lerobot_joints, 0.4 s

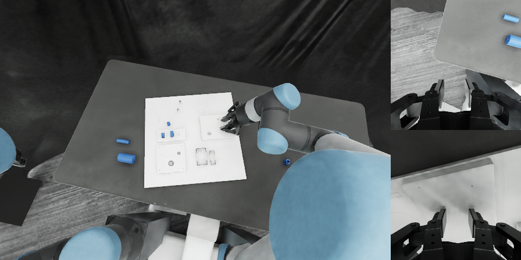R joints -185 -71 126 -142 -60 84, 476 -33 42, 0 50 -87, -100 0 0, 30. L joints -150 -121 125 -95 -90 15, 168 505 267, 0 0 -100, 26 -96 0, 29. Camera 143 26 758, 37 7 -93, 18 -98 0
{"right_j1.pos": -185.0, "right_j2.pos": -70.5, "right_j3.pos": 125.7, "right_j4.pos": -142.4, "right_j5.pos": -60.4, "right_j6.pos": 84.3, "right_grip.pos": 36, "left_j1.pos": -149.9, "left_j2.pos": -120.8, "left_j3.pos": 125.5, "left_j4.pos": -94.9, "left_j5.pos": -89.8, "left_j6.pos": 15.1, "left_grip.pos": 34}

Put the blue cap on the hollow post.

{"right_j1.pos": -185.0, "right_j2.pos": -70.5, "right_j3.pos": 125.7, "right_j4.pos": -142.4, "right_j5.pos": -60.4, "right_j6.pos": 84.3, "right_grip.pos": 36, "left_j1.pos": -149.3, "left_j2.pos": -121.0, "left_j3.pos": 125.5, "left_j4.pos": -94.5, "left_j5.pos": -89.8, "left_j6.pos": 15.7, "left_grip.pos": 34}
